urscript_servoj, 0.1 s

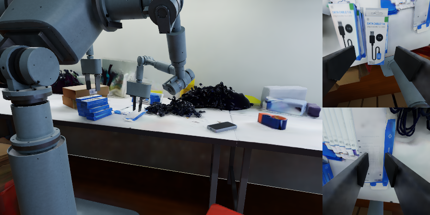R joints -10 90 -147 81 -148 94 61, 460 -72 45, 2 12 -99, -6 -99 -12, 32. L joints -12 80 -26 -112 -62 118 -68, 363 170 185, 1 0 -100, -33 -95 0, 80. Camera -647 -542 382, 93 26 -26, 27 -96 0
servoj([-0.1694, 1.5662, -2.5718, 1.4186, -2.5891, 1.6375, 1.0700]) # right
rq_move(163) # right
servoj([-0.2120, 1.3980, -0.4586, -1.9475, -1.0858, 2.0527, -1.1788]) # left
rq_move(24) # left

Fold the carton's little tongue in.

rq_move(161) # right
servoj([-0.2080, 1.4059, -0.4683, -1.9466, -1.0840, 2.0624, -1.1787]) # left
rq_move(22) # left
